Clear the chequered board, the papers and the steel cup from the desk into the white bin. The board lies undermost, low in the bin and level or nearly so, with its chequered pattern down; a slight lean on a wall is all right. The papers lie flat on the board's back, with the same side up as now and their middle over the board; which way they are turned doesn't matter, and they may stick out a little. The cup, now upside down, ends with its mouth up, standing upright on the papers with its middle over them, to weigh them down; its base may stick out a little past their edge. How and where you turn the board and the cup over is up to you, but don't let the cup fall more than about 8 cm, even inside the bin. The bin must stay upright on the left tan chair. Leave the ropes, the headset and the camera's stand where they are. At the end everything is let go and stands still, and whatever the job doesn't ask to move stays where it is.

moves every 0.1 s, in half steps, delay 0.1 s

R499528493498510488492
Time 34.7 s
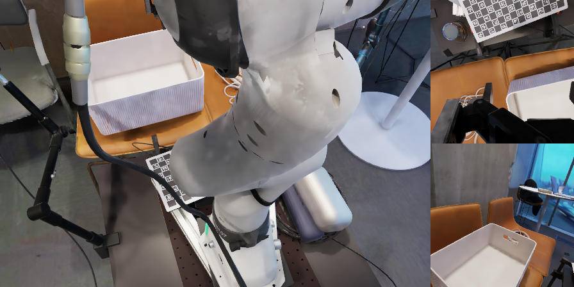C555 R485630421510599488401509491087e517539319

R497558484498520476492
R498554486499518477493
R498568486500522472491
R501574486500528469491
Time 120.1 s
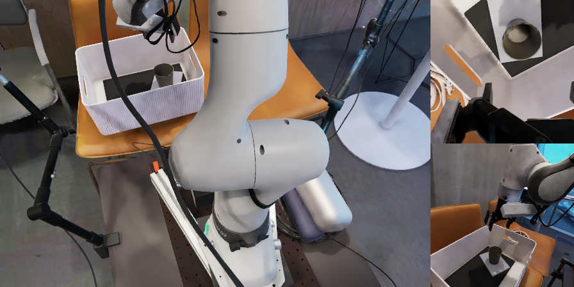C555 R457688484507598519403502524087e505563385

hold
hold
hold
hold
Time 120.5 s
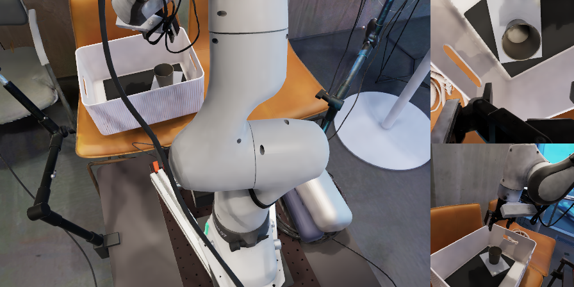C555 R457688484507598519403502524087e505563385

hold
hold
hold
hold
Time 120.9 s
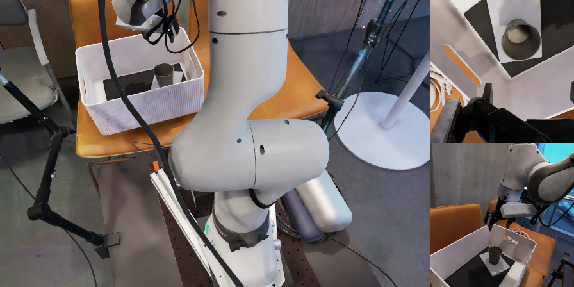C555 R457688484507598519403502524087e505563385

done
